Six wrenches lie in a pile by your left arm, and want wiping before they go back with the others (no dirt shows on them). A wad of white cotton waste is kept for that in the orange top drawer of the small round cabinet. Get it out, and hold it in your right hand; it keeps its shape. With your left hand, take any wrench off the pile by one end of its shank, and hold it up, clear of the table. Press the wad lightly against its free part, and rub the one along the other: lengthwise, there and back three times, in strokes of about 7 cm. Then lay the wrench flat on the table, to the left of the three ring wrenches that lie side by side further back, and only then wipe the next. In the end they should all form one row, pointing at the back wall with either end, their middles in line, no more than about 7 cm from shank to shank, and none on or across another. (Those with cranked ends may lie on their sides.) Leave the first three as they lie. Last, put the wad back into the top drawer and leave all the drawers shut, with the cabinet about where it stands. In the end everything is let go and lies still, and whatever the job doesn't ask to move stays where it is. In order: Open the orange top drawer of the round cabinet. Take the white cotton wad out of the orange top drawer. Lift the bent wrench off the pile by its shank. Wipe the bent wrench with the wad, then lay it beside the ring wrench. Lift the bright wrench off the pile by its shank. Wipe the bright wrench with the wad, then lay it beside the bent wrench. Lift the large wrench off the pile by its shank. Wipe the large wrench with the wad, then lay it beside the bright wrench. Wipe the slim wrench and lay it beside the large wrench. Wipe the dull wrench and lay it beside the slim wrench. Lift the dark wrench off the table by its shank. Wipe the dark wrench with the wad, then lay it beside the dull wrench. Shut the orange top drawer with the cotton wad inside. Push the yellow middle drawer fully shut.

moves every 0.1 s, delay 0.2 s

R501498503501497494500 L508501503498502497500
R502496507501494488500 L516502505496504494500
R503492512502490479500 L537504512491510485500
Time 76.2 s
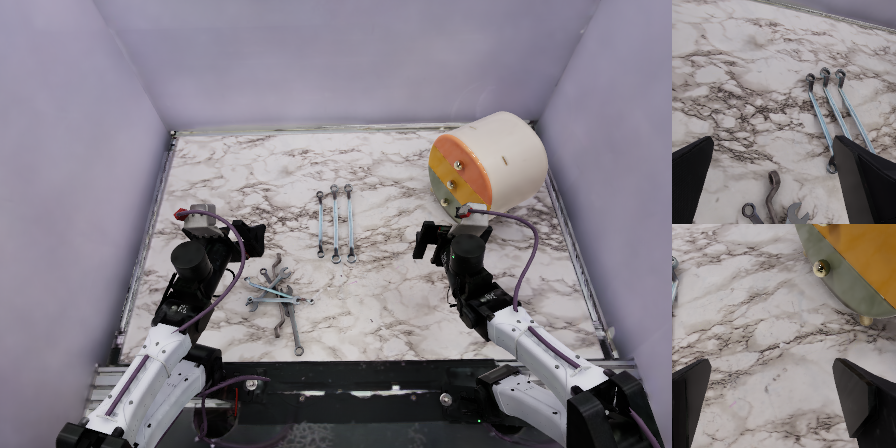C559 R554700366499530595599513497092 L443691368521515597593466485091

R503487517504486473500 L555500518489515477500
R505477523506483466500 L573491525487519469492
R506469528509481462500 L584481529488520463492
R505465530510479459491 L590474531488521459475
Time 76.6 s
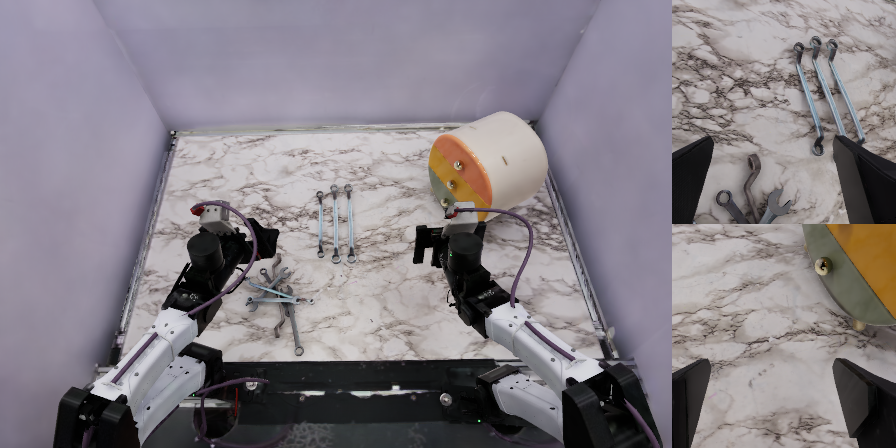C559 R555702368494533594599492509092 L455702371533532589586452485089

R505467529510478458491 L592470530489522456480
R506468529510477457487 L593470531488522455465
R506468529509477456494 L594471530487523454478
R506469529509477455490 L594470528488522456464
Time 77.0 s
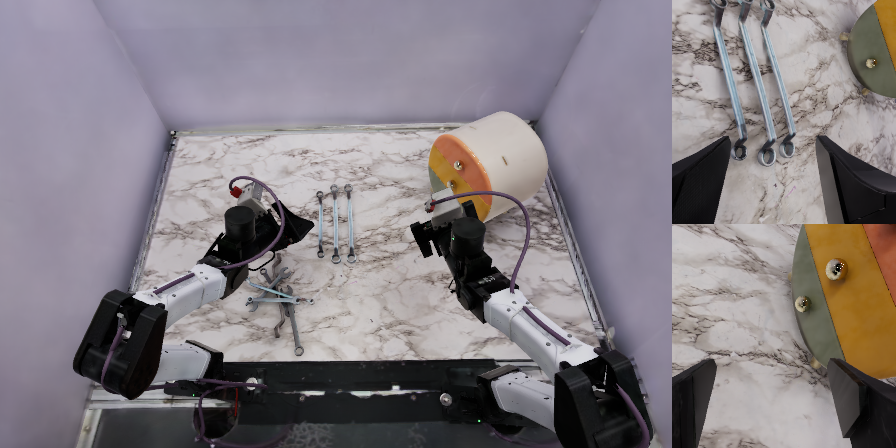C559 R555696375487532594586457526082 L480708379559535573562423486060

R506471528508477455493 L593469526489521458478
R506473527508476455489 L591468525492518464470
R506474526508476455493 L589470525493516468484
R506473526508476456489 L587473525496512474486
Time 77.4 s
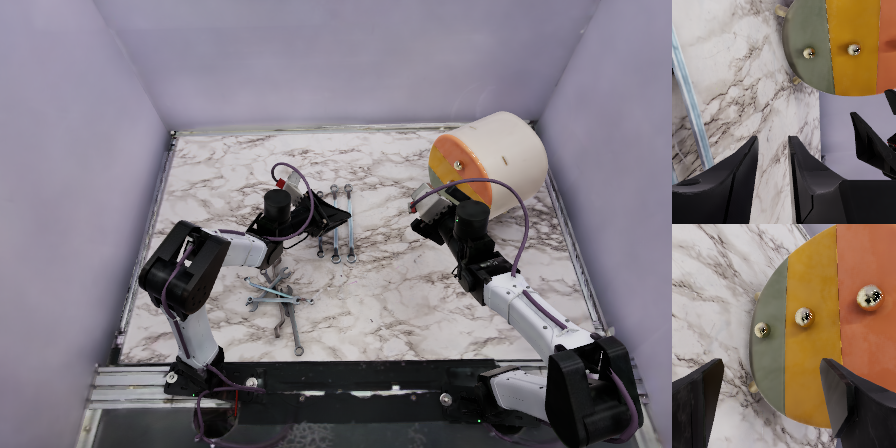C559 R557691382480534592555426539071 L507711388581523554530405496020

R505473526507477456493 L584478526497509479500
R504475523507479460491 L581483526498506484494
R504478520506481464495 L579487527498504487500
R504482516505484470493 L569490526498502490500
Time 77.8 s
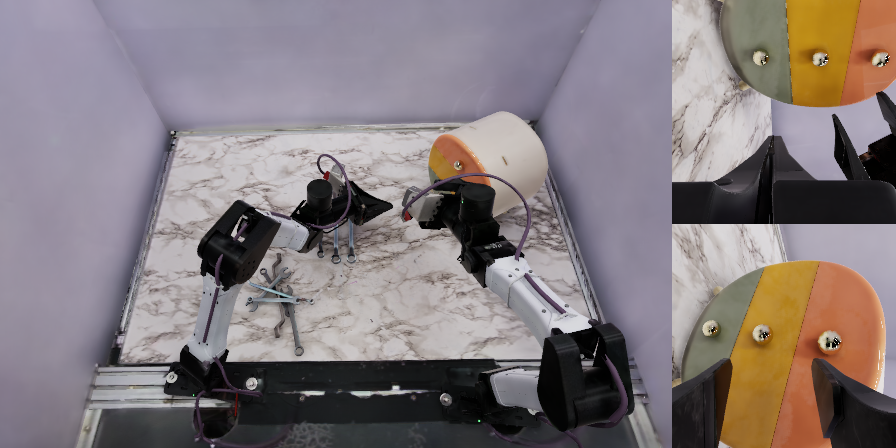C559 R558687389475538589514410542059 L535711395590509543510401500000

R504483515504486474500 L560496525497501493500
R503485511504490483500 L541498521497499496500
R502486508504493489500 L529498517497498497500
R502488505503496495500 L513496513498497498500
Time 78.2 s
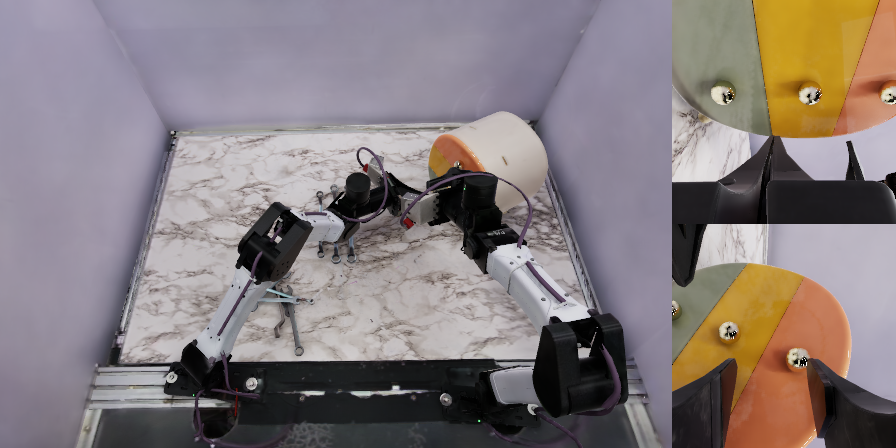C559 R558685392473543586485410540053 L557710400593502537502400500000

R502488505503498497500 L506492511499497498500
R502488505503499499500 L503490508
R503488505503499500500 L502489507
R502489505 L502488507502498498500
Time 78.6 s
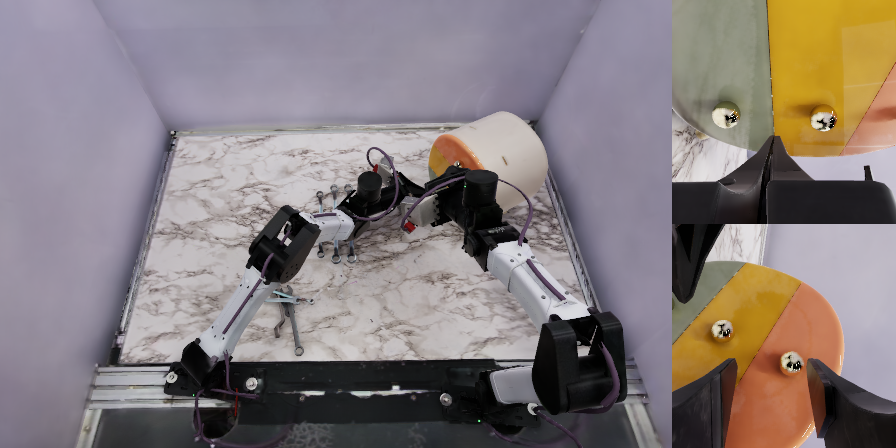C559 R558685392473544586480410540053 L559712402592503538502400504000

R502492504 L502488507502498498500
R500496502 L502489506502499498500
L501494504
hold
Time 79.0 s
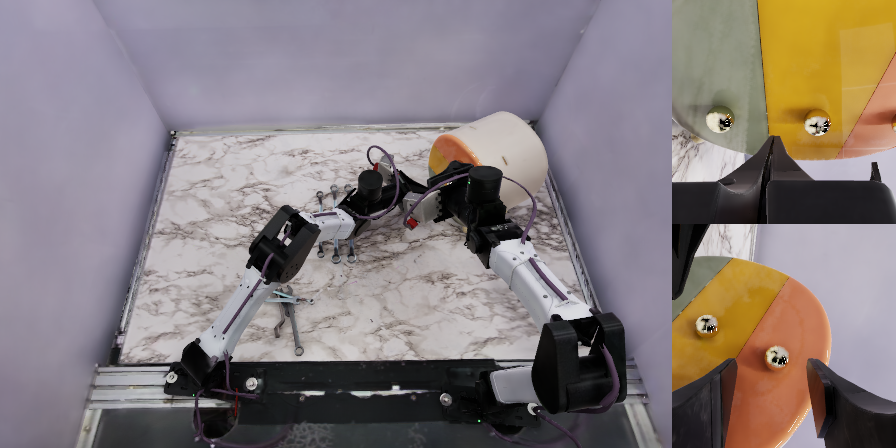C559 R559682393472542586480409537053 L560710403592501539500400503000

L499504501
L499504500
L499502500
hold
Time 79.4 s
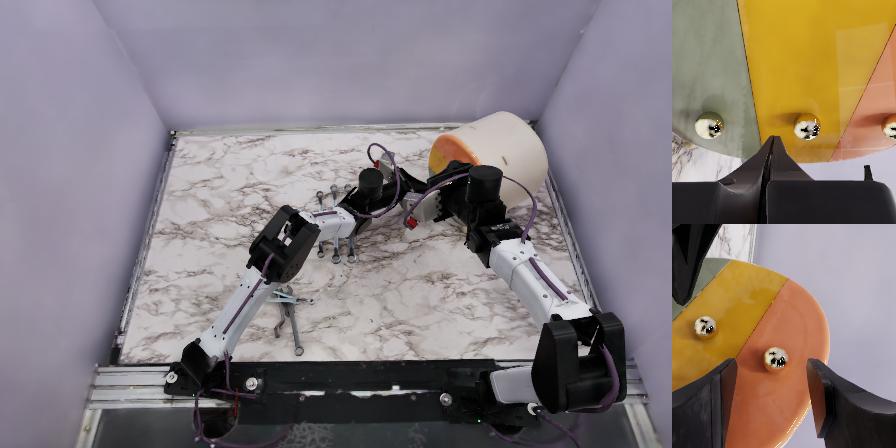C559 R558682393472542586480409537053 L560709403592501539500400503000

hold
R503502506 L504501503
R506503512 L508503506
R510504520 L513503509
R511502523 L516504509
R507499519 L514504506
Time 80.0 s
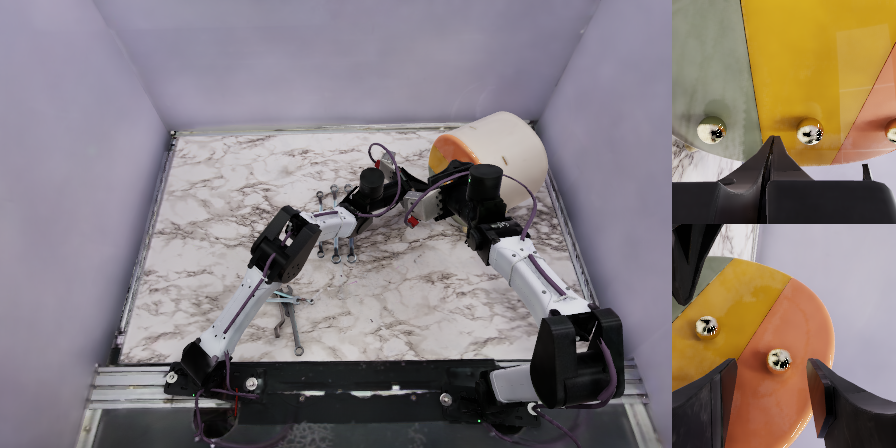C559 R560684396473544586480410539053 L562710405592500539499400502000

R503495514503499500500 L512502503
R499493508504498500500 L507501500
R498491505504499500500 L505500499
R498492503504499500500 L503499498
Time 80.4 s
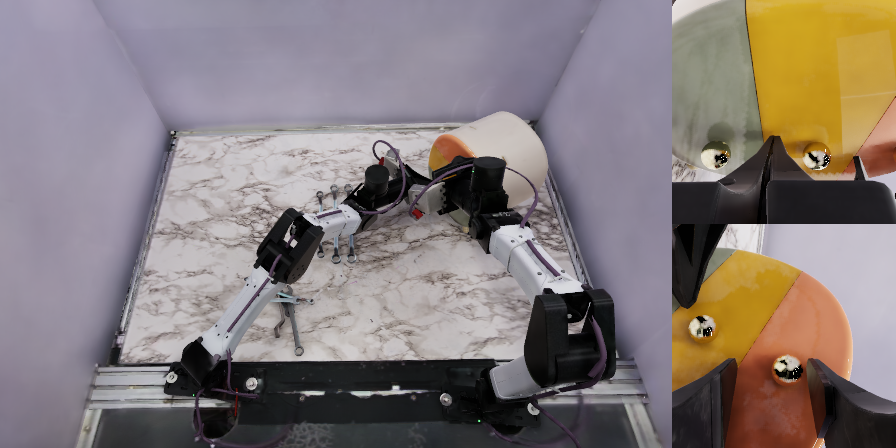C559 R563686400473545585480411541053 L564711408592501540500400502000

R499493503503499500500 L503498498
R499493502 L503498498
R499494502 L503498498
R499494502 L503497498
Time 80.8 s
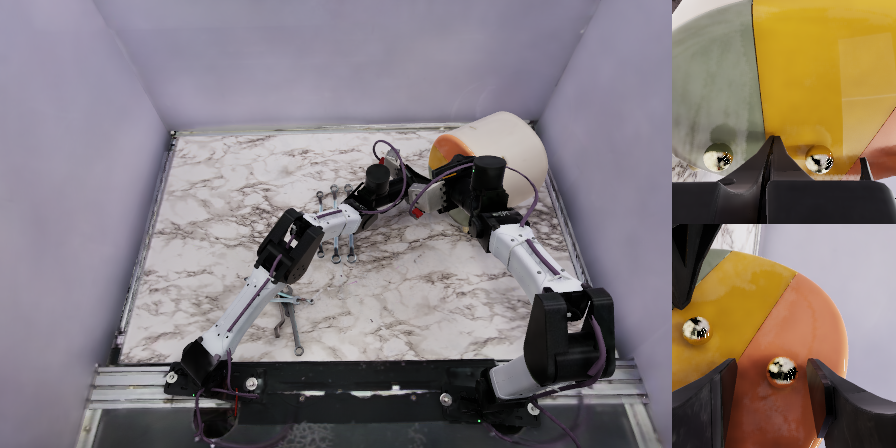C559 R563686401472544585480410540053 L564711408592502540501400503000

R499495502 L503499498
R499496501 L502500498
R500498500 L502500498
L501500498
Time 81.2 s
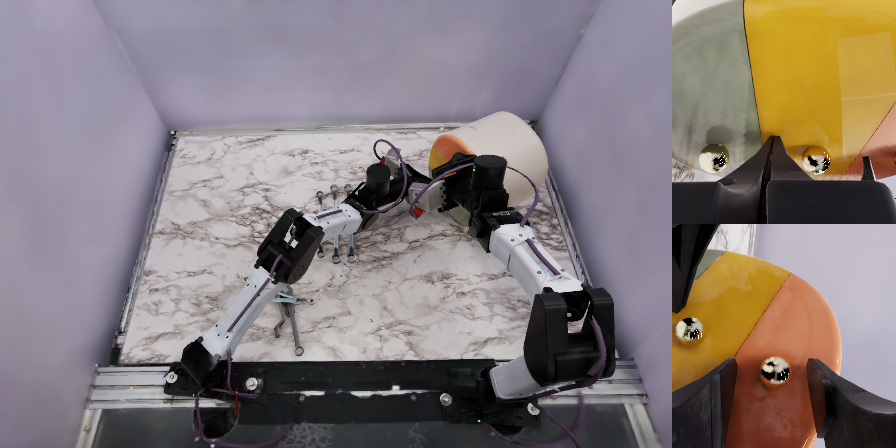C559 R562684401472542586480410538053 L565711408592501540500400503000

L501500498
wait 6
R500501500500500500460
R500501500500500500460
R500501500500500500460
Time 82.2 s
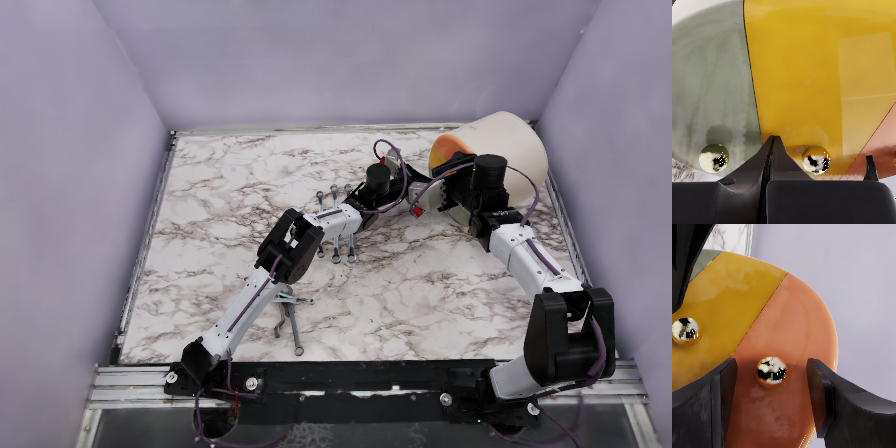C559 R562684401472542586480409537043 L565711408592501540500400503000

R500499500500500500480
R500499500500500500480
R499499500500500500480
R493500497
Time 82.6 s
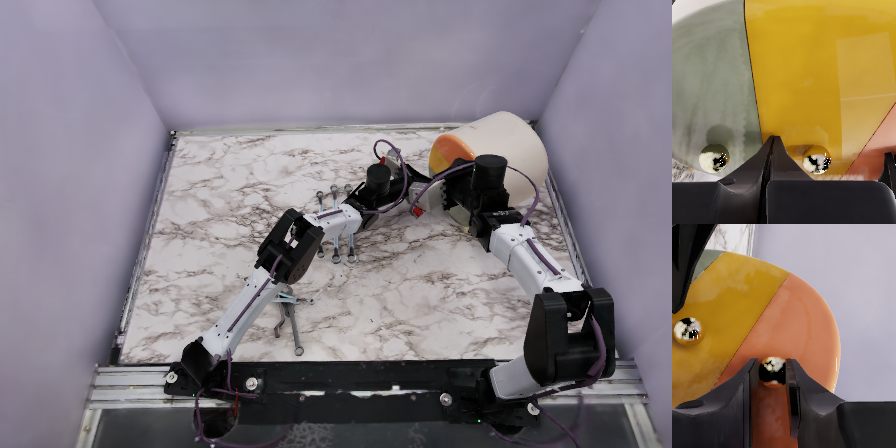C559 R562684401472542586480410538022 L565711408592501540500400503000

R486499493
R474499487
R465500482
R454500476
R450499473
R451499474
R452500474
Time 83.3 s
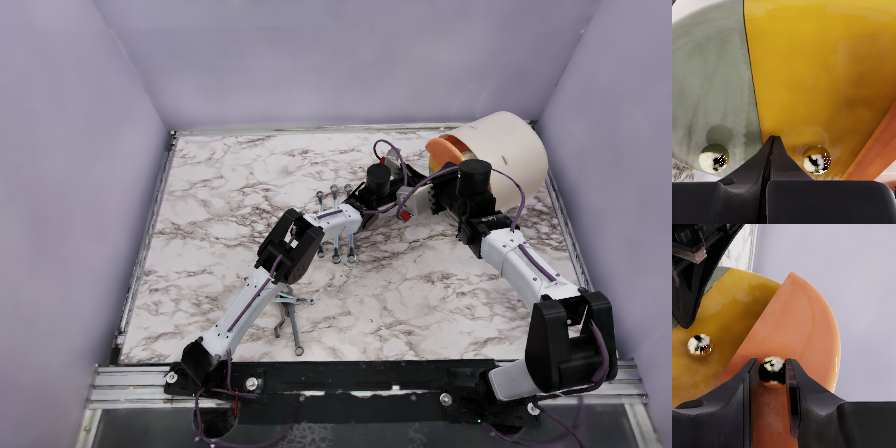C559 R553684397474543586479410538022 L565711408592501540500400503000

R453499475
R454499475
R461499478
R469499481
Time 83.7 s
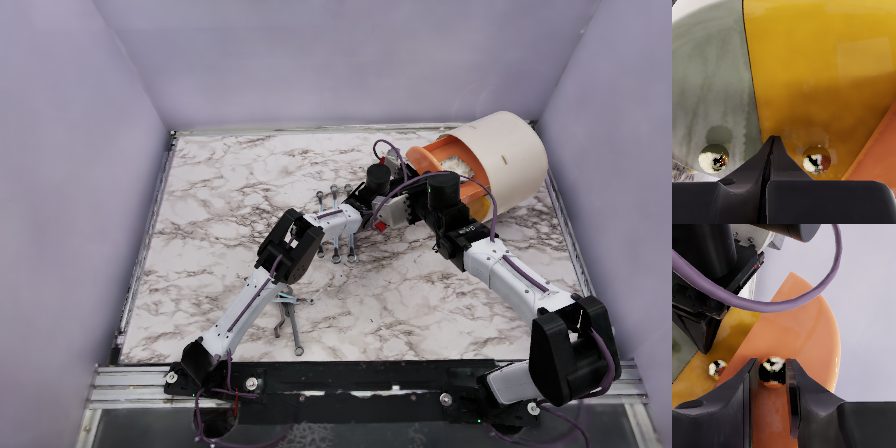C559 R540684391475543587479410539022 L565711408591501541500400503000

R480499487
R487499491
R491499493
R492499493
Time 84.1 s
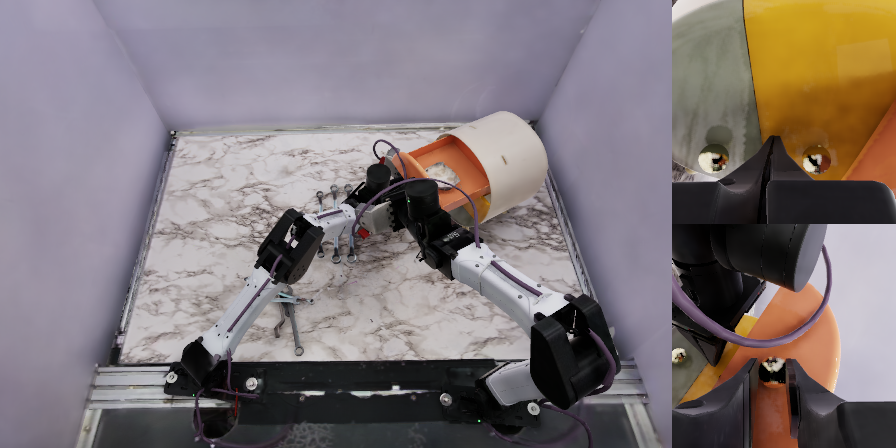C559 R534684388475543587479410539022 L565711408591501541500400503000

R492499493
R492499493
R493499494
R495499495
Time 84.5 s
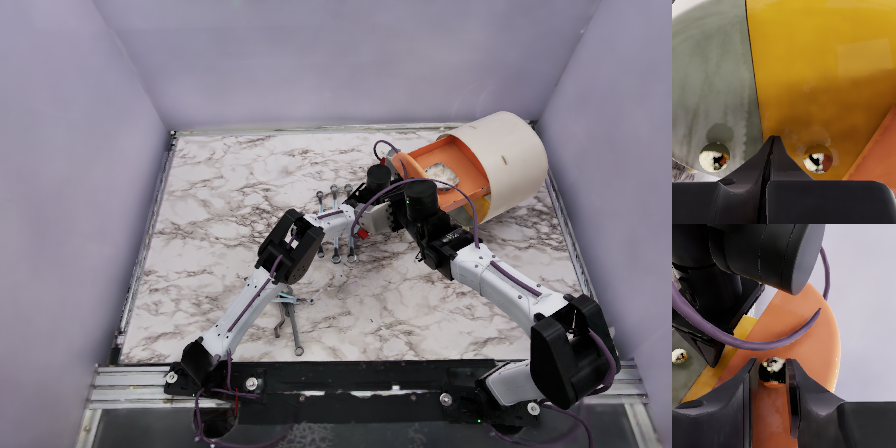C559 R534684387475543587480410538022 L565711408591501540500400503000

R497499497
R499498498
hold
hold
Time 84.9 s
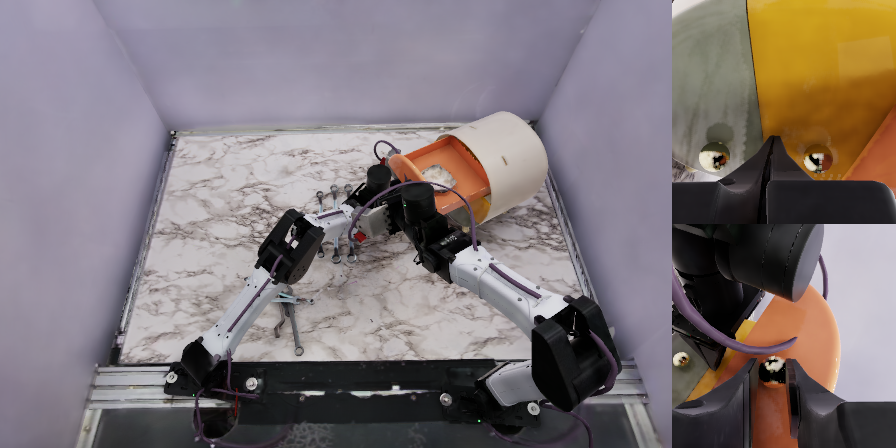C559 R532684386473543587479410538022 L565711408592501540500400503000

hold
R500499500501500500527 L493497498500499501500
R500499500501500500527 L487496493499499502500
R498496493500500500526 L475490486499499503500
R499497487 L466470485501499501500
R499494479496504503500 L455455481502499502500
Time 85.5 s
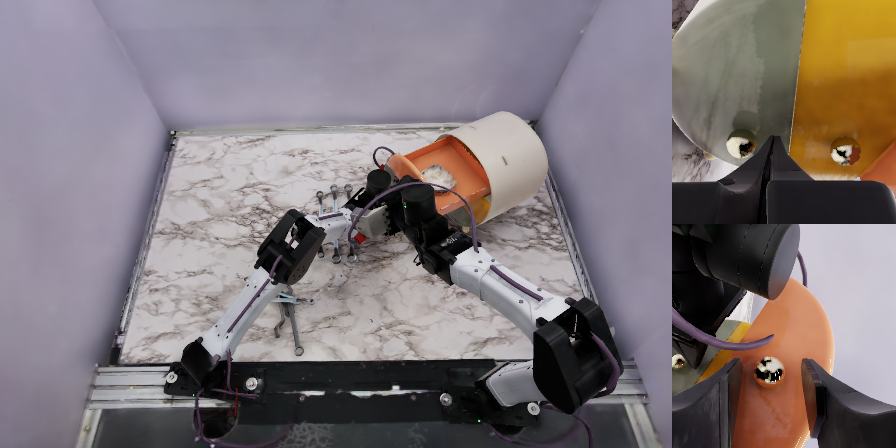C559 R531682385471540587479409535048 L563719403592510539506401510000

R501492474492507506500 L449451479502499504500
R508485479484514516500 L440456478502500508500
R513476487478519524500 L434463480502500512500
R516465495474524532500 L428478481506508517500
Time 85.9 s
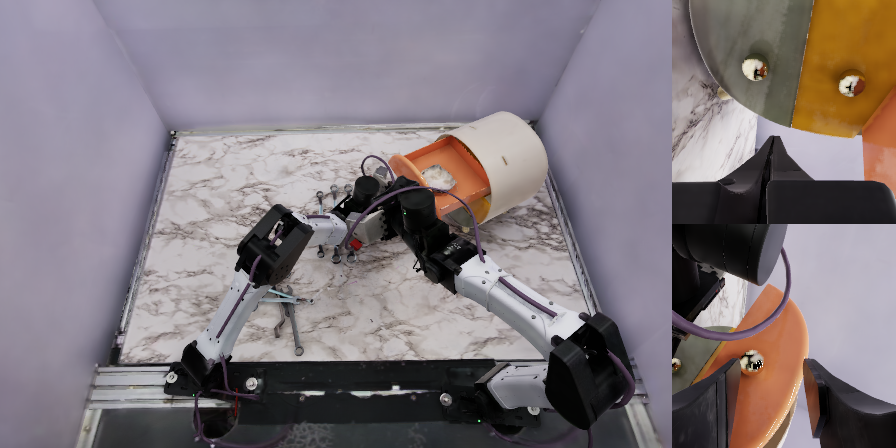C559 R527677378466540585483408536048 L551712391592519535514402515000

R517467494471525535500 L425492480511517521500
R523487499466525536500 L427503479516526523500
R527507504461524536500 L428513476519533525500
R532526513459523536505 L431516470521537525500
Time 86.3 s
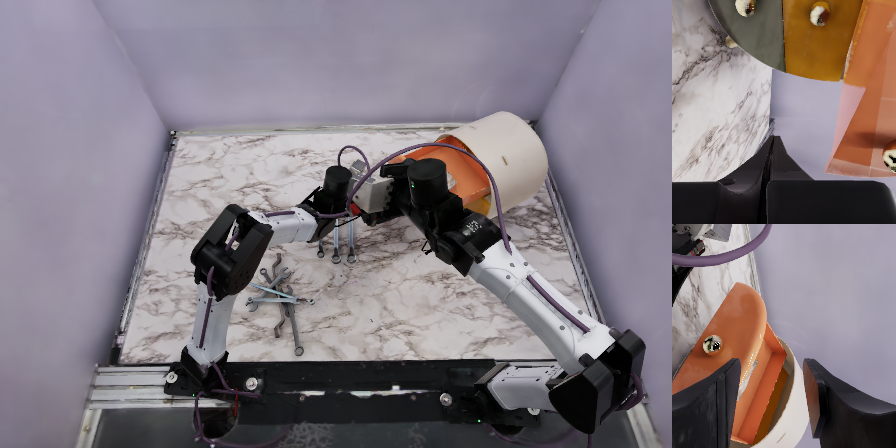C559 R529654378466539585522415548048 L531704384591530527530405504000

R534533519459522537505 L432514466522541525500
R535535523461521539511 L433505467524542523500
R534534526463520540508 L431499468525543521500
R530531525466519540514 L427499467524543521500
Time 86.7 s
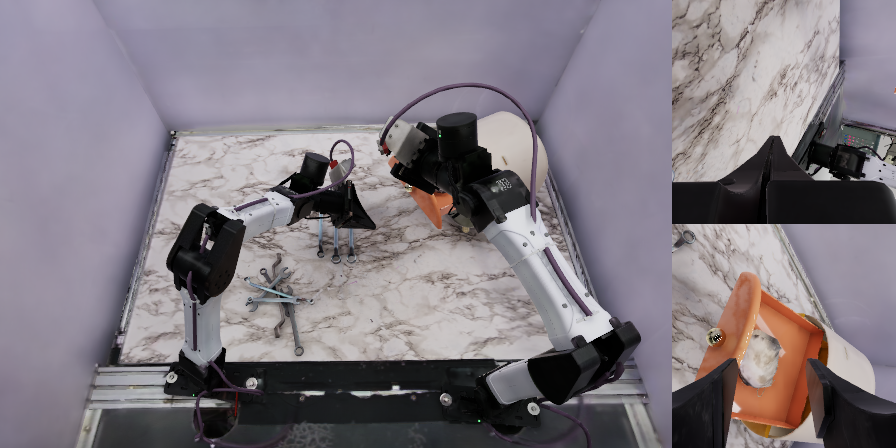C559 R540654385467552579558445560054 L514710376586550503549417474000

R526527524468518539509 L424501465523543522500
R517523517473514532510 L423502464522543522500
R512519512478511526500 L421503465522542524500
R505517504483507517500 L420501468523542524500
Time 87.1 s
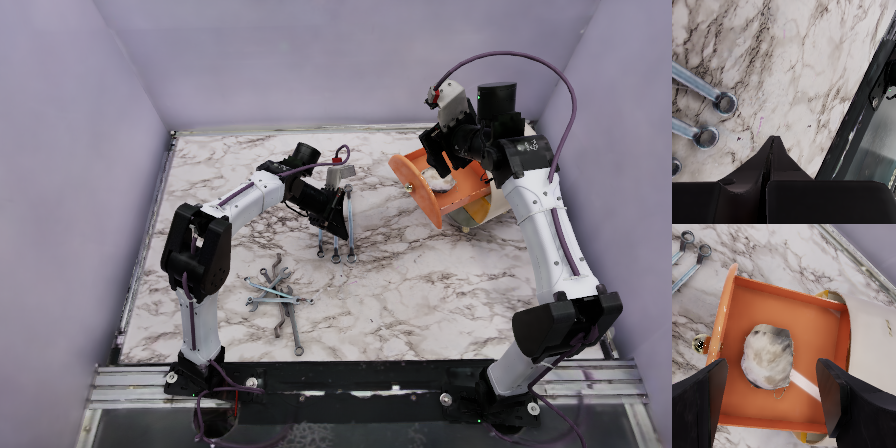C559 R551659395461557572581483557068 L498711368573567484545436437000

R502514500487504511500 L420499472525541524500
R503513500490504506500 L420498474525541524500
R505514501491504504500 L418502473524541526500
R507515502492504503500 L420508473522540528514
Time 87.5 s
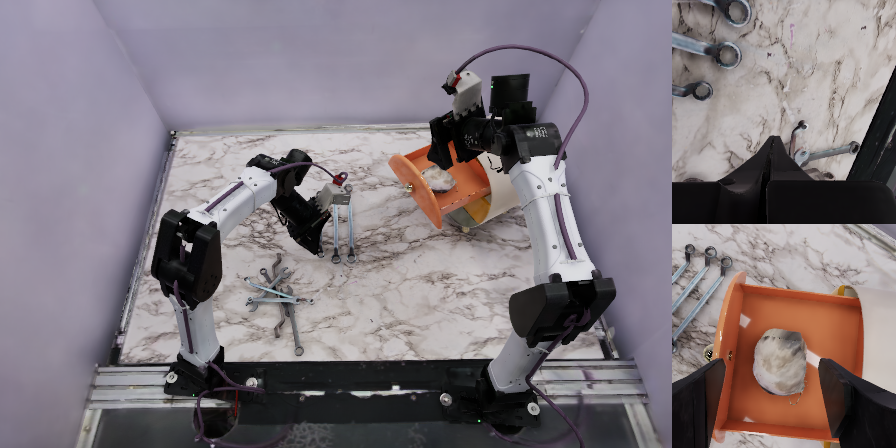C559 R551659395456557569583497556071 L480712359551584480525463410000

R507515503492504502500 L423513476522540529506
R507514503493504502500 L430520480522537528515
R506510502495503501500 L437524485522535527506
R503505500497502500500 L451522492518527523518
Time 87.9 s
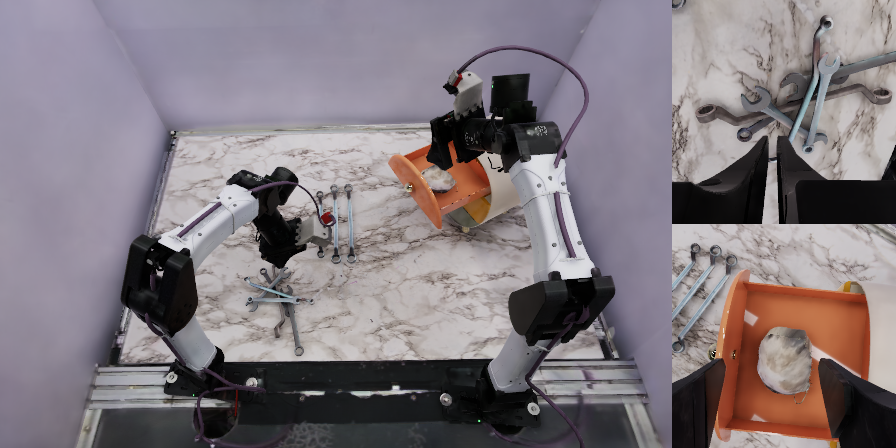C559 R551662396456560567584502554071 L460715350523596486496487401006

L462517498514520519510
R500497500 L476509504509512513507
R500498501 L483504506505506508500
L488500505503502506500
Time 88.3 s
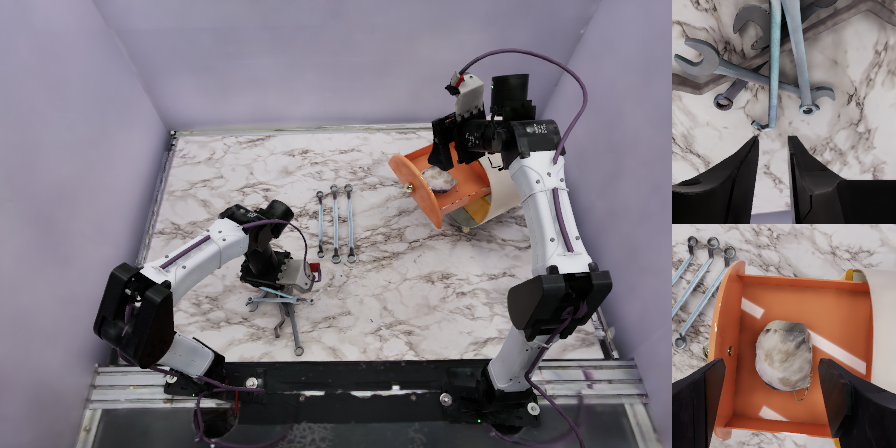C559 R552663396457562566585504552071 L449722345505600498473499404024

L490499503501501505500
L490499500500500504500
L489499499499500504500
L491500498499500503500
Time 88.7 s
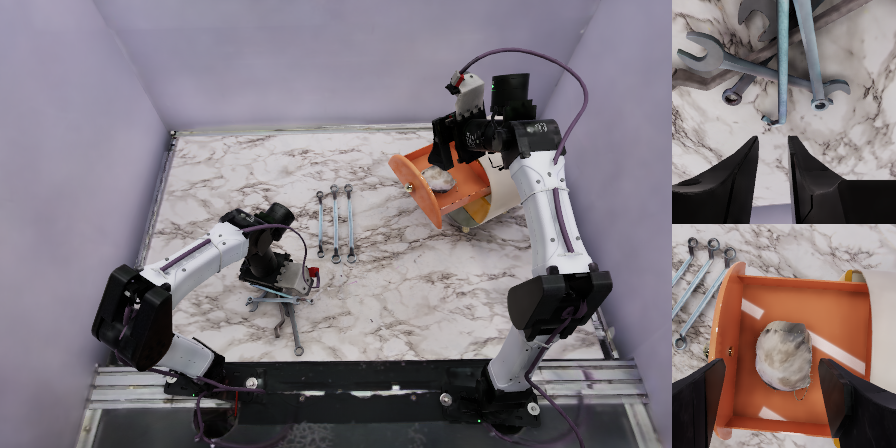C559 R552663396457561566585504552071 L448722347503600501470502405024

L492500497498499503500
L493500496498499502500
L495500496498498502500
L496500497
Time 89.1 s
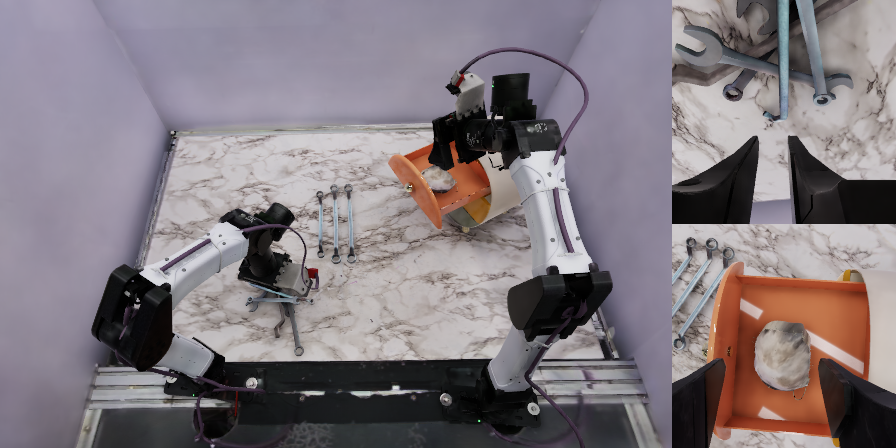C559 R553663396457562566585504552071 L447722347501600501469501405024

L498500498
hold
hold
hold
